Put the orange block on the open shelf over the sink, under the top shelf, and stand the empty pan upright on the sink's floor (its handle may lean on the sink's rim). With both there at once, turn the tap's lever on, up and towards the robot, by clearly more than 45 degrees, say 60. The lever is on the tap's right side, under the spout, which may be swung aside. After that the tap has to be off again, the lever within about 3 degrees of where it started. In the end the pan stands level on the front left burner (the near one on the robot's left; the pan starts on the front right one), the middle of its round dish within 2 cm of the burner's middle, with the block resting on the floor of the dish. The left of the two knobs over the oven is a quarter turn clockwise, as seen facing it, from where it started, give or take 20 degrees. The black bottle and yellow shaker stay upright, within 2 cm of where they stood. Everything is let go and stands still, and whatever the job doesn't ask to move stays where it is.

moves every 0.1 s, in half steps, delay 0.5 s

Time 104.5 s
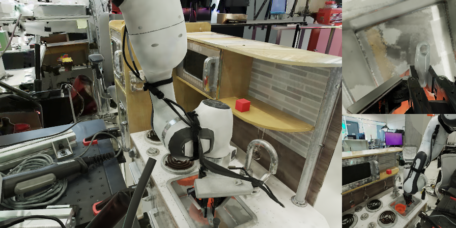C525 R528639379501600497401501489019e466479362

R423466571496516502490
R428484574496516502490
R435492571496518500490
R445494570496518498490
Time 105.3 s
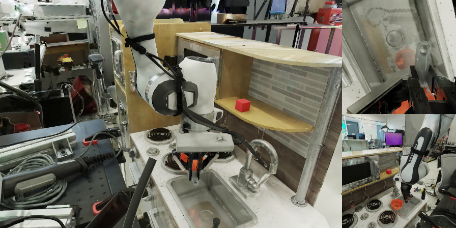C525 R514618394499600499400498496019e456459369

R469494564495518494490
R475494551495514494490
R476496559496514496490
R476496561496516496490
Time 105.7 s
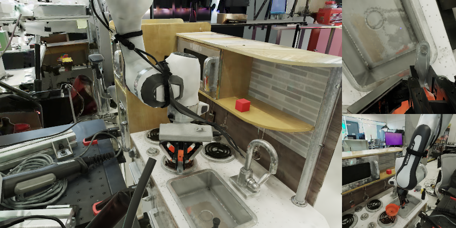C525 R505618405497600499400498503019e452458376

R475496569496518496490
R484496556496514496490
R485498564496514496490
R487500570496514496490
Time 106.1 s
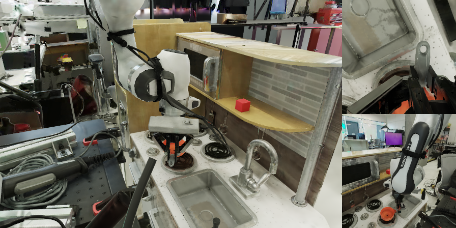C525 R499618415498600498400498509019e447458382

R484500580496516498490
R493502567494514499490
R492508571494514499490
R492512575494514497490
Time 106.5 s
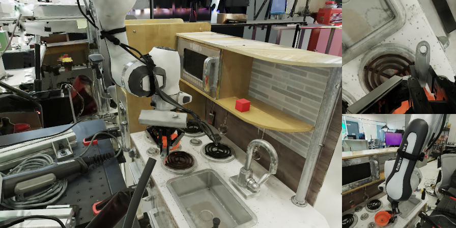C525 R493617424498600499401498515019e443457387

R489516586496516496490
R495518569496514496490
R494520573496514496490
R496520571494514497490
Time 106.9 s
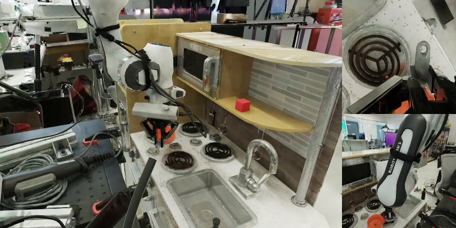C525 R488616435498600499402498520019e439458392

R499518568494512497490
R501524564494512497490
R502528558496510496490
R509528543496508496490
